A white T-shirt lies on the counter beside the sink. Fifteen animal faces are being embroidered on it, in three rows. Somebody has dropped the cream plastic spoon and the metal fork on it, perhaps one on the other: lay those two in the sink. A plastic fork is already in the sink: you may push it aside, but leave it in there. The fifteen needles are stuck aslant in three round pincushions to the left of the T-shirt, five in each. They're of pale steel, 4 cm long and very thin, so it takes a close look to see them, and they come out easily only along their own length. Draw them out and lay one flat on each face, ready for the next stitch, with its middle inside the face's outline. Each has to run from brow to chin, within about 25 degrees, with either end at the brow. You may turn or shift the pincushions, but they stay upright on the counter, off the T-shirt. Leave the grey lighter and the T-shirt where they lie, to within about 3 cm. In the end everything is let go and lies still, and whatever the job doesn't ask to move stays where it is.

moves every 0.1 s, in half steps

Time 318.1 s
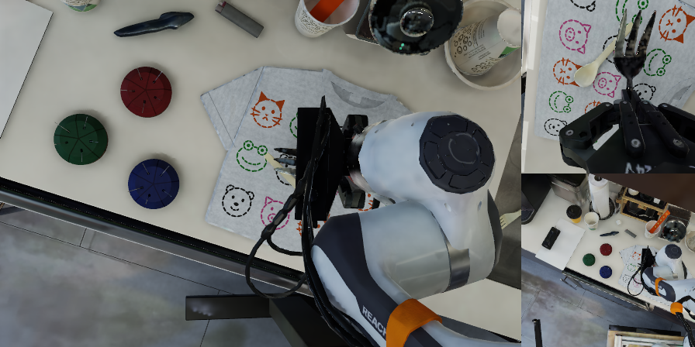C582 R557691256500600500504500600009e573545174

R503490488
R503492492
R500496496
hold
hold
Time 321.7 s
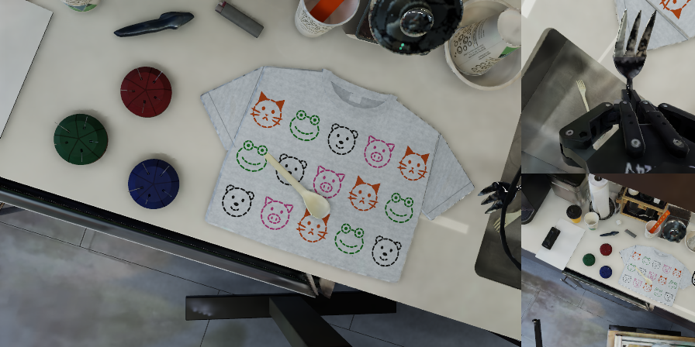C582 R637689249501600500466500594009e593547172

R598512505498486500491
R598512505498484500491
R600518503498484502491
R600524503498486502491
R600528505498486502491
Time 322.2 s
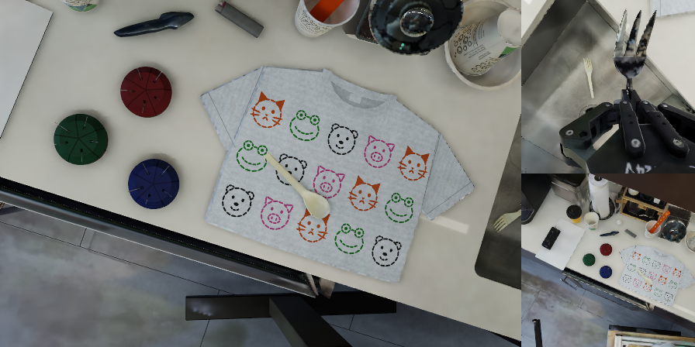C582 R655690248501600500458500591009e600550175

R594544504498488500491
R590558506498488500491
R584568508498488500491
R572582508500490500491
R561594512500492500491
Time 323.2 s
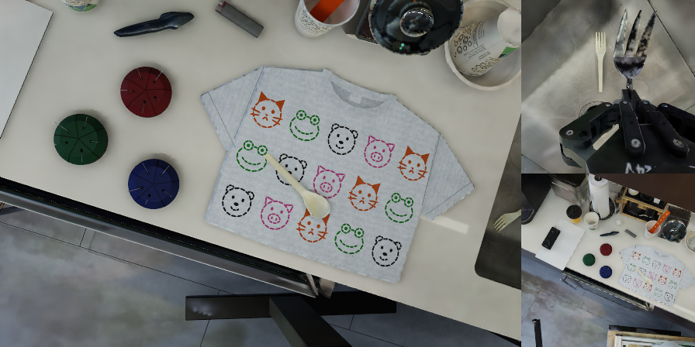C582 R673716246498600499450500586009e618569186

R519612514
R519610514
R517608514
R517600512501500494491
R515590511501498494491
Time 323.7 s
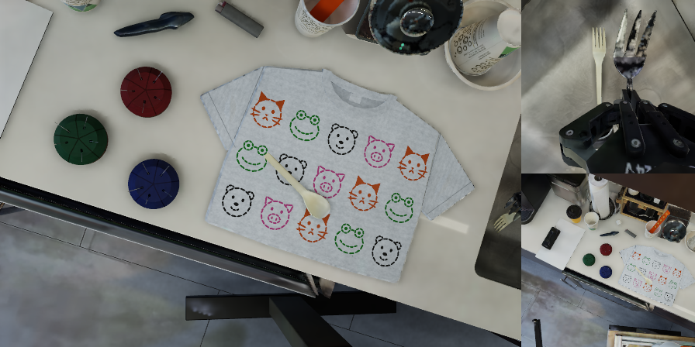C582 R674734246497600499450499586009e624581191

R515576513501498494491
R515560513503498494491
R515550513503498494491
R513542511501498494491
R511536509501498494491
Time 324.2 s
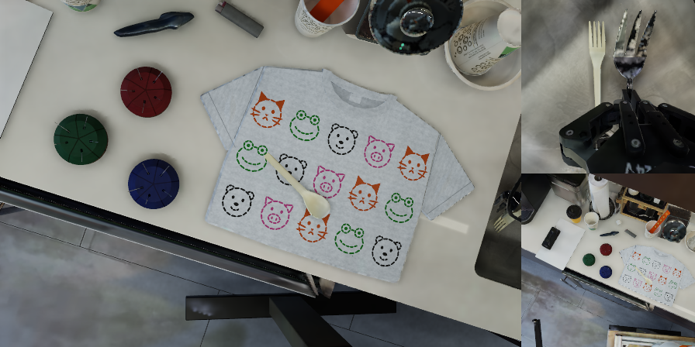C582 R674743247497600499450499586009e627589194

R511534509501498494491
R509532507501498492491
R509532507501498492491
R509534507501498494491
R509528507501498494491
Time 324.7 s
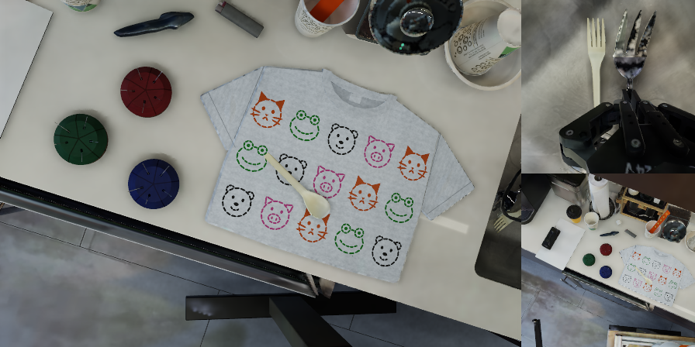C582 R674747247497600499450499586009e627592195

R509522507501500494491
R509516507501498494491
R509512507501498494491
R509512507501498494491
R508512505501498494491
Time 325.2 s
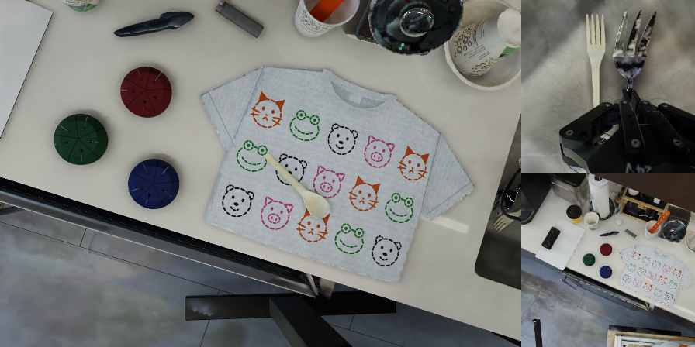C582 R675748247498600499450500586009e627593195

R506512505
R502510502
R502506502
hold
hold
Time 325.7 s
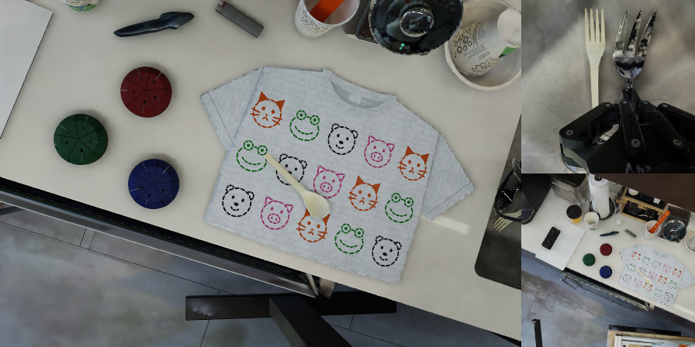C582 R675750248500600499449501586009e627595197

R502496498
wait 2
R498498500
R496498500
R498498500
R498498500
R498498500500502500516
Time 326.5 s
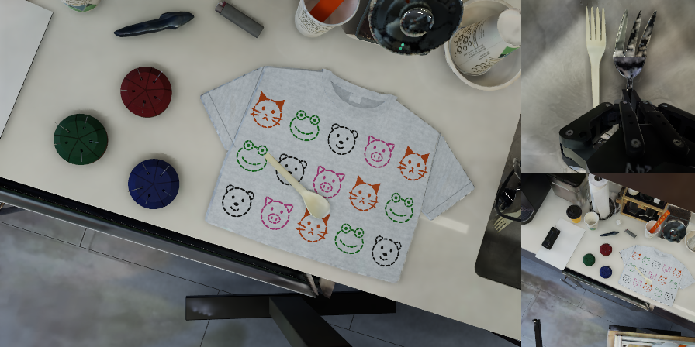C582 R676749248500600499449501586009e627595197

R498498500500502500516
R498498500500502500515
R498498500500502500507
hold
hold
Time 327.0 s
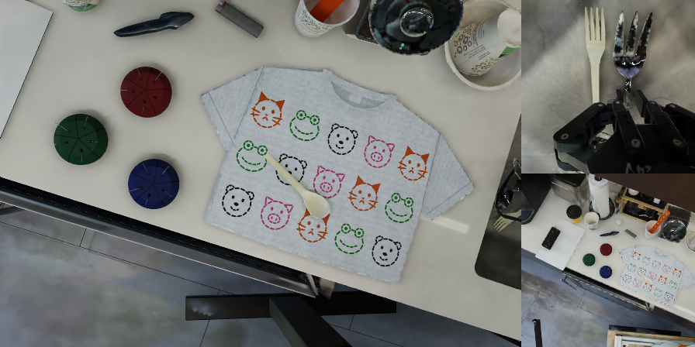C582 R676749248500600500449501586025e626594197

R498448498
R498398498
R494354495
R489328489
R480318482
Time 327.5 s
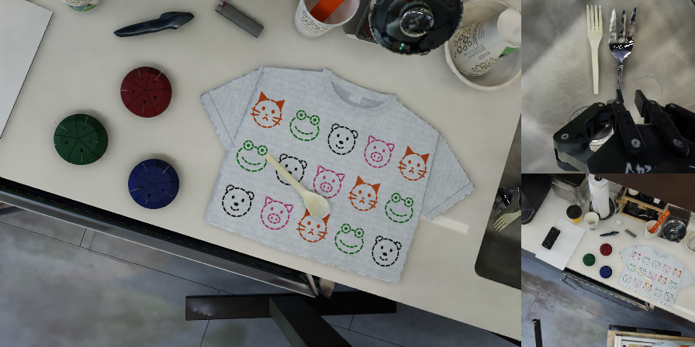C582 R678732251502600502450500587025e623582193

R474320478496496504500
R456328474496490504500
R440336473496484504500
R406356473496468504500
R380374475496456504500
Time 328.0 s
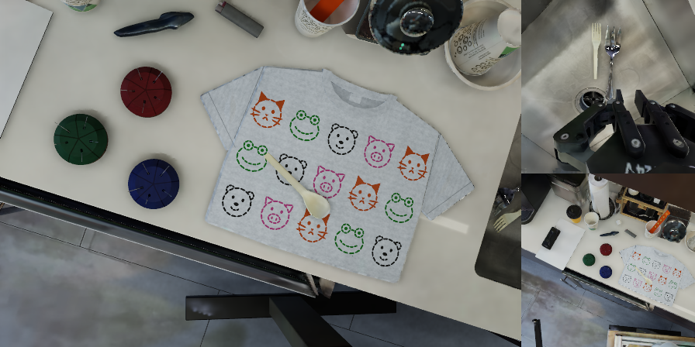C582 R672701251502600502444499583025e611561183

R370412474496450504500
R374442471496450502500
R390464470494454501500
R400480471494454499500
R404488475496454498500
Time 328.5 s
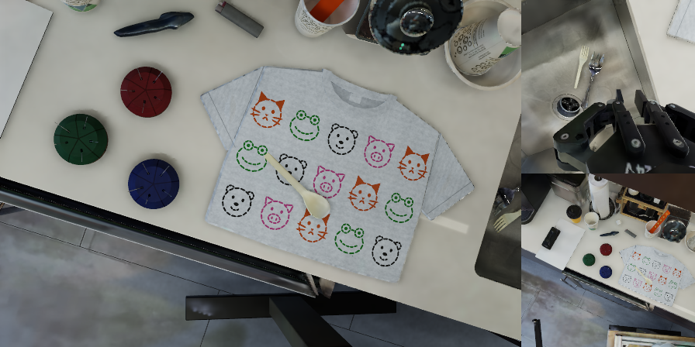C582 R651692250499600501426499567025e600551176

R409492480498454498500
R409494484500454498500
R411492486500454496500
R415492488500456496500
R415492490500454496500
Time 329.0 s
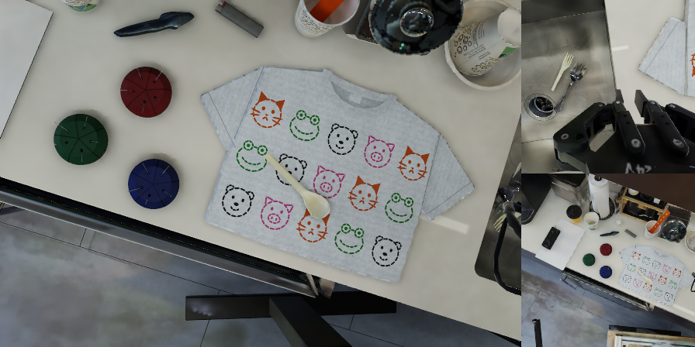C582 R631692249498600500411499545025e593547173

R413492490500454496500
R417492490502454496500
R414492492502454496500
R414492492502454496500
R418492493502456496500
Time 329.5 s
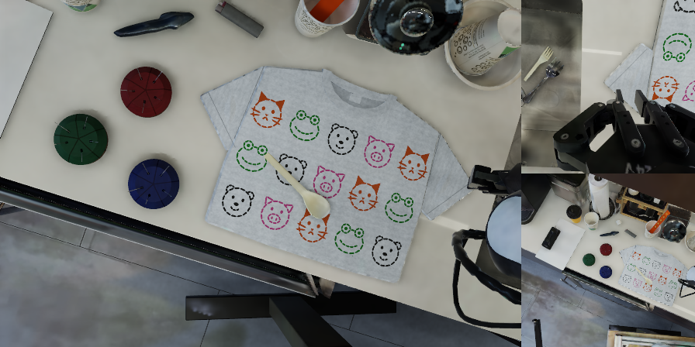C582 R613692248498600499402498522025e588545171

R416492494502454496500
R414492494502454496500
R418492495502454496500
R416492494502454496500
R416492496504454496500
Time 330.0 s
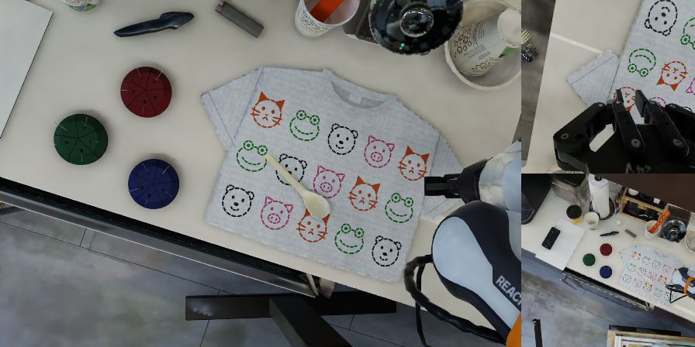C582 R595692248498600499400498497025e582543170

R420492497504456496500
R418492497504454496500
R416492498502454496500
R418492499502454496500
R418492501504454496500
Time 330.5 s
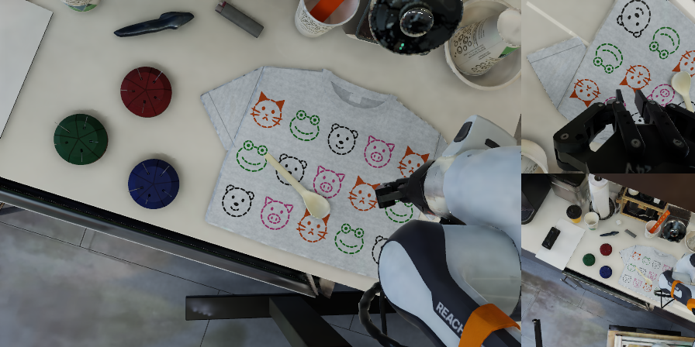C582 R578692247498600499404498473025e577543169

R416492500504454496500
R420494501504456496500
R418494501504454496500
R418494501502454496500
R423494503502456498500
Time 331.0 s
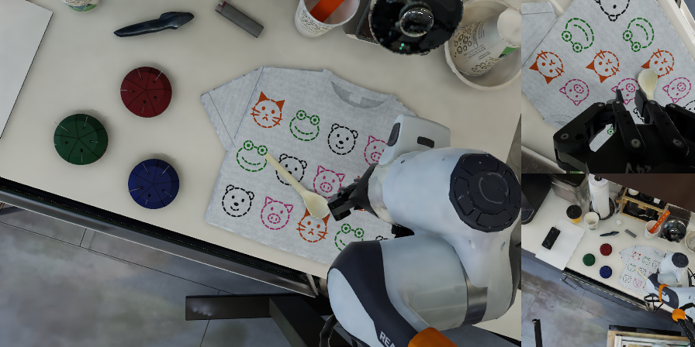C582 R561692246499600499413499450025e574542169

R445494505502466498500
R455496508502470498500
R463496511502474498500
R463496511502474498500
R465496513502476498500
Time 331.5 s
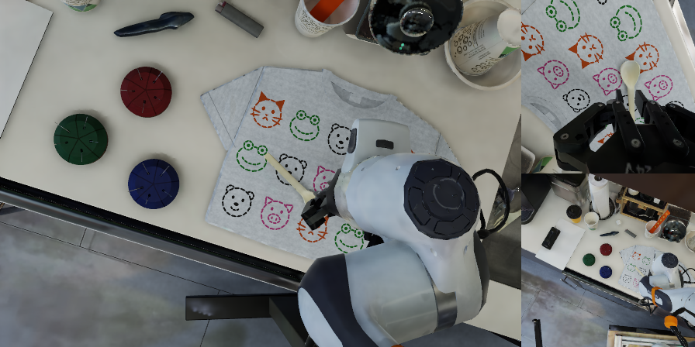C582 R552692245500600500421500438025e571542168

R469498513502480500500
R475498514502482500500
R477500514502482500500
R477500514500482500500
R477500514500484500500
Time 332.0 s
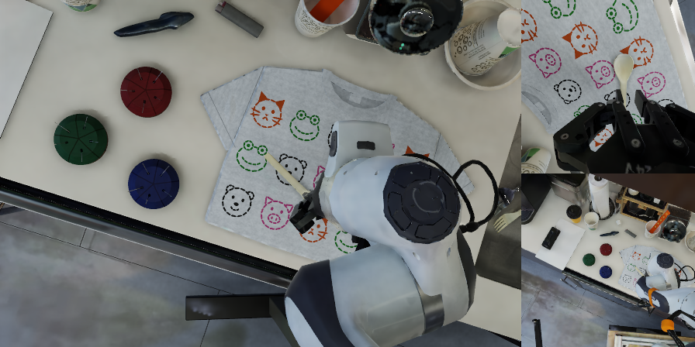C582 R547691245500600500426500433025e570542168

R479500514500484500500
R485502515500488500500
R491502513500490500500
R493502513500490500500
R495502514500490500500
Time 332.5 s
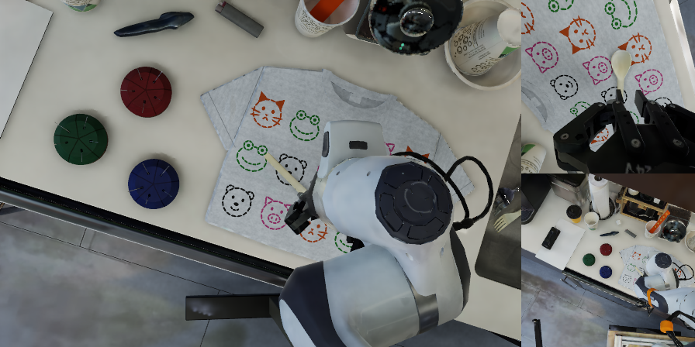C582 R546691245500600500427500431025e570543169

R495502514500490500500
R495502512500494500500
R497502508
R498502504
hold
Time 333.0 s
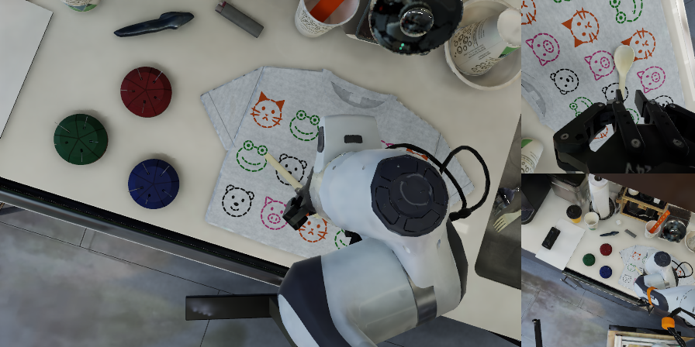C582 R545691247500600501430500429025e571543170

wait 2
R502498498
R502498498
R502498498
R502498498
R502498498
hold
R502520500
R502540502500504500500
R500556502500506500500
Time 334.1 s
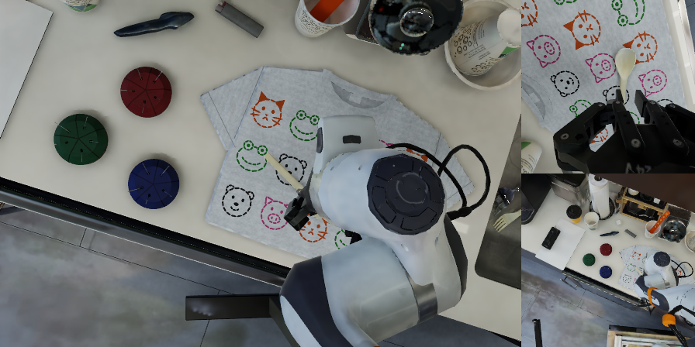C582 R546693246501600500430501428025e571544172

R493564505500508502500
R489562509502508504500
R487554511502506504500
R487544511504506504500
R487534511504506504500
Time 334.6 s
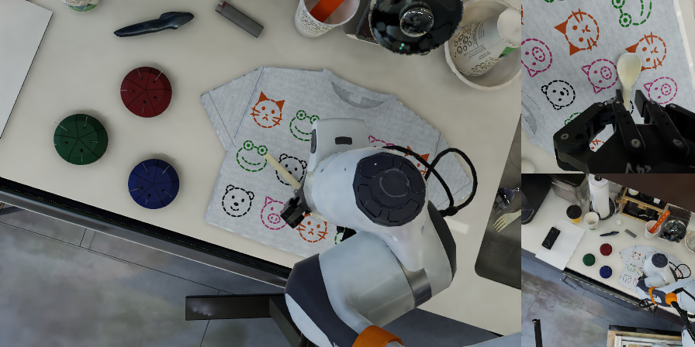C582 R547702246502600498429500429025e573548180

R487530511504506504500
R487528509504506504500
R489528509504506504500
R489526509504504504500
R489520509506504505500
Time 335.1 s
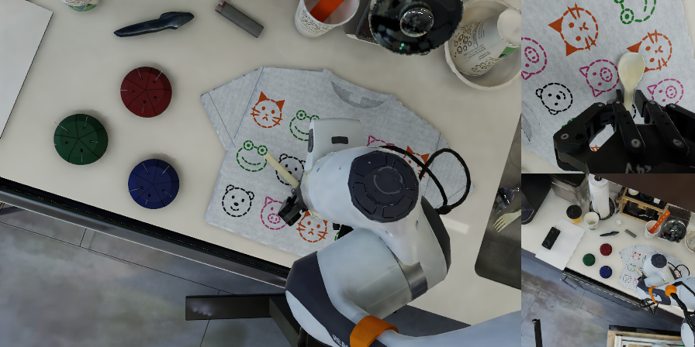C582 R546706246501600498429500429025e573550184

R489514507506504503500
R489510507504504502500
R489506507504506502500
R489506507504506504500
R491506505504504502500
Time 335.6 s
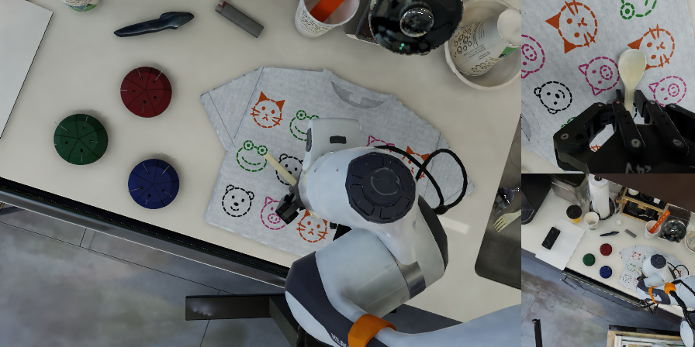C582 R546707247501600500428500430025e573551185

R494506501
R498504500
hold
hold
hold
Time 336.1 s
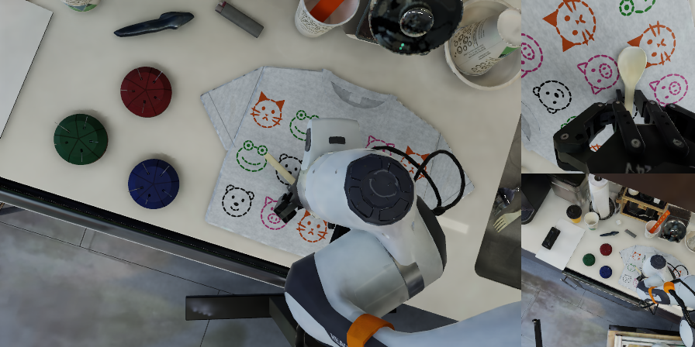C582 R545707248500600500428501431025e573551185

R500502498500500502475
R500502498500500502475
R500502496500500500478
R502502496498500500488
R502502496498500500488
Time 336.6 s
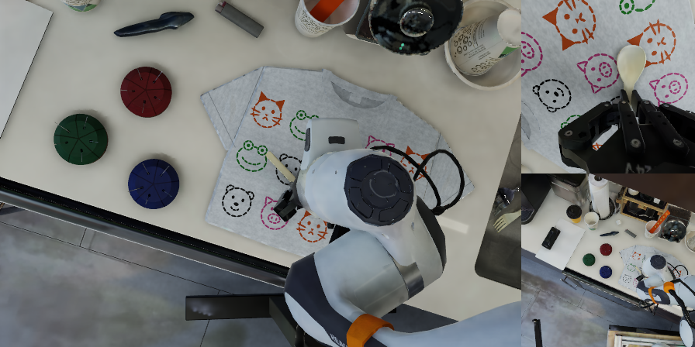C582 R545707248500600501428501431012e573551185

R502502496498500500488
R502484496
R502468496
R502426496
R505386494
R509382495
R513394491501496494490
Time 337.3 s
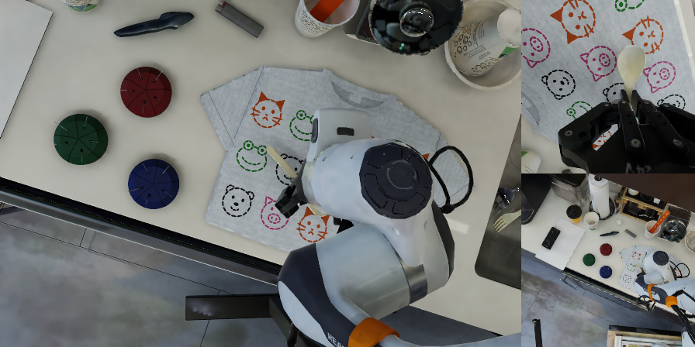C582 R543697250498600500426499432012e572547179

R514428483501496494490
R512458481500496496490
R510476481
R509482485
R507482489
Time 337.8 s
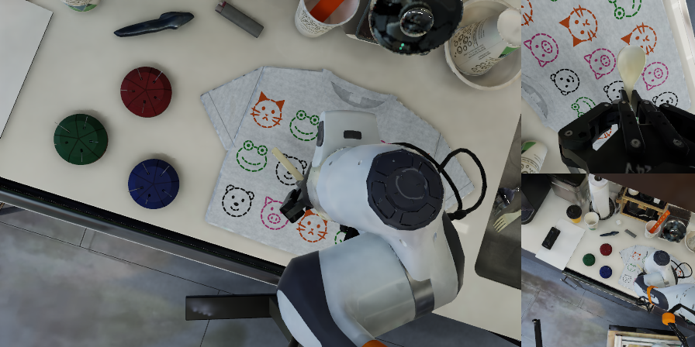C582 R544692248499600501426500432012e571544172

R507480493
R505482492
R505484494
R503490494
R502496496
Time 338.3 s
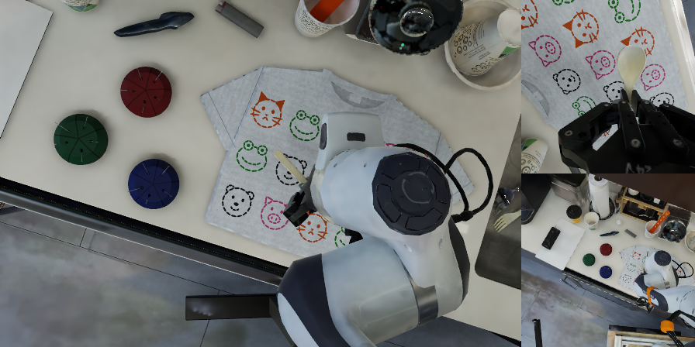C582 R545690247500600501428501431012e570543169

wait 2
R498504502
R498504504
R498504504
R498504504
R498504504
R498504504
R498504504
R518504502498506502490
R538502499500512500490
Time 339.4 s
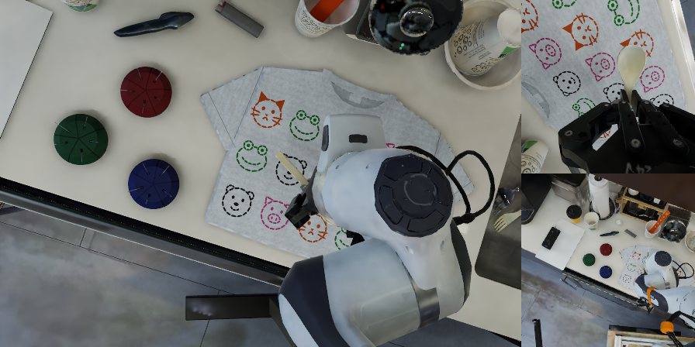C582 R546690247500600500427500432012e570543169

R567502494500520500490
R587500490500524500490
R596498485500526500490
R600494483502528498490
R600490481504528498490
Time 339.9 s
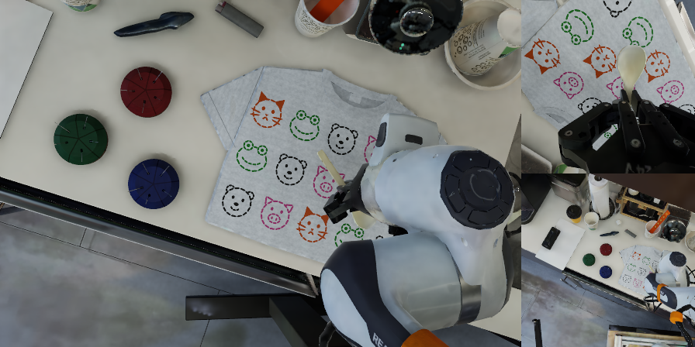C582 R560691246499600498418498443012e573542168

R598490481504528498490
R598488481506528499490
R598490483506528497490
R596490483506528497490
R596490485506528497490
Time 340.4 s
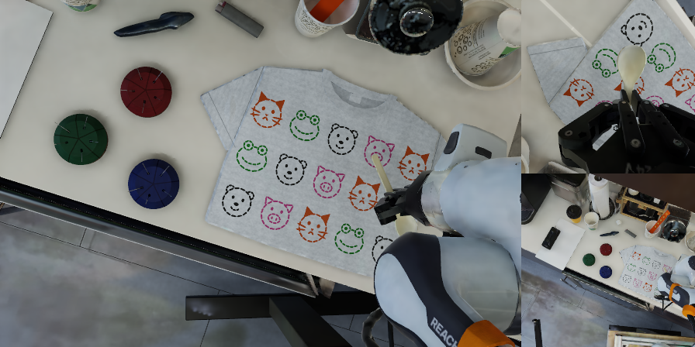C582 R581691243499600498408499461012e576542165

R596490485506530499490
R596490485506530499490
R596492485506530499490
R596492485504528498490
R596492487504528496490
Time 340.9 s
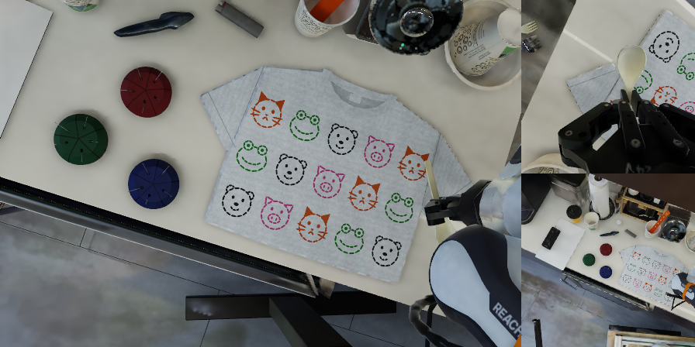C582 R597691240499600498402499478012e580541164

R595492489504528496490
R595492493504530498490
R595494494504530498490
R597496495504530498490
R597500497502530498490
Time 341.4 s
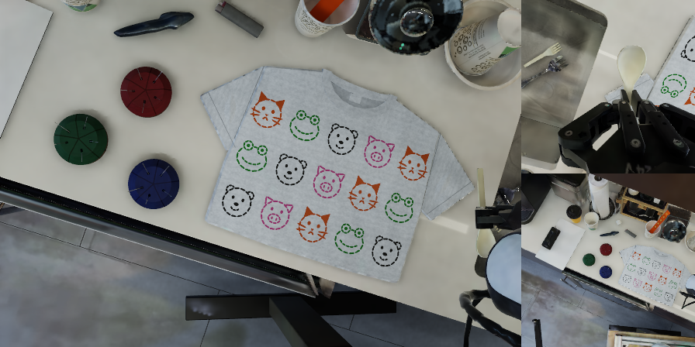C582 R617690237500600500400500497012e584542164

R595502496502532498490
R595504496500532500490
R595504496500534500490
R595504496500534500490
R597504497498534500490
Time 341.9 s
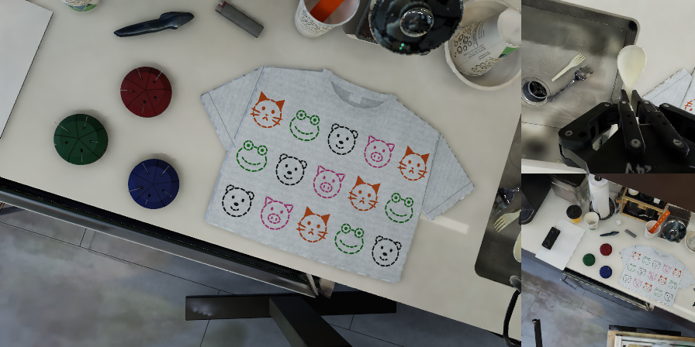C582 R636690234501600501401501515012e589543165

R597504495498534502490
R595504496498534502490
R597504497498534502490
R597506497498534502490
R597506497498534500490
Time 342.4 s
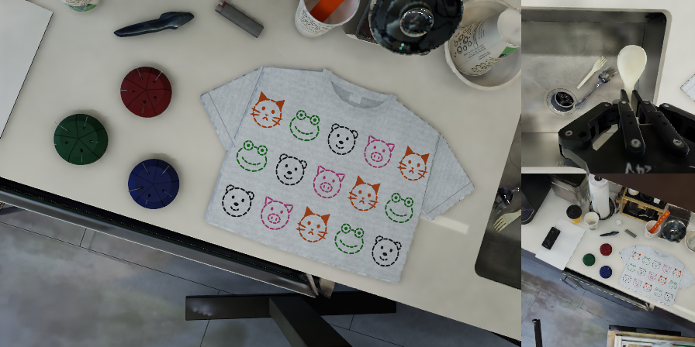C582 R654689232500600501406500534012e596546168

R597512497498534500490
R597518495498534500490
R597522497498534502490
R593538496498532502490
R589550498498530502490
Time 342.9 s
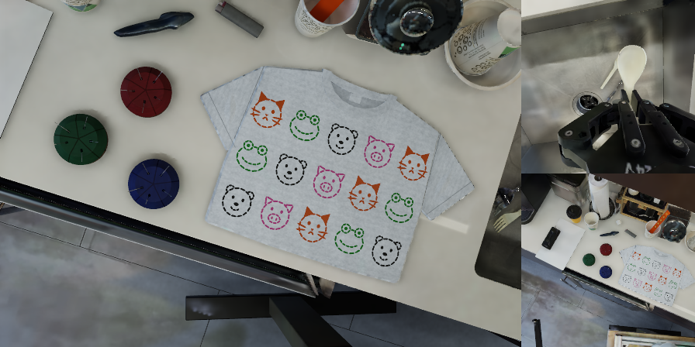C582 R671692229501600501414500551012e604551172

R584560500498528502490
R570576502498524500490
R560586503498520500490
R554594507500518498490
R543600510500514496490
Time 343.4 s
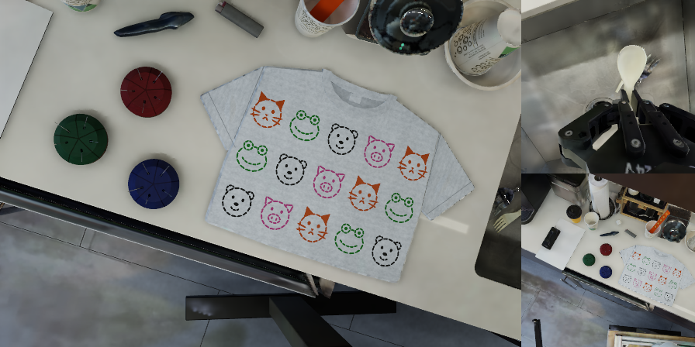C582 R681706228499600500420499560012e613560179

R533604511500512496490
R525604512500508496490
R519604514502506496490
R517604514502506496490
R517602514502504496490
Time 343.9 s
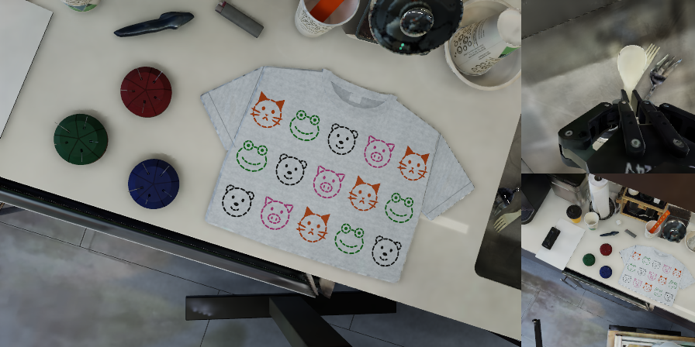C582 R683724227499600499422500562012e621572186

R517602514502504496490
R517596514
R515588513
R515574513
R515550513
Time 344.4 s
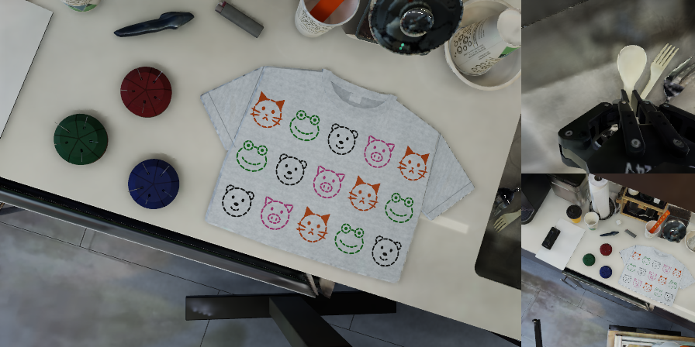C582 R683740227498600498422500563012e627584190

R515540513
R513532513
R513530511
R511528511
R511528509
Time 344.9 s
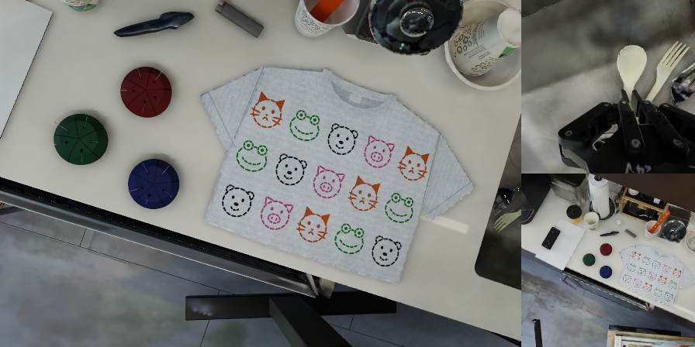C582 R684745228499600498422500563012e629588191

R509526509
R509526509
R509524509
R509518509
R509512509
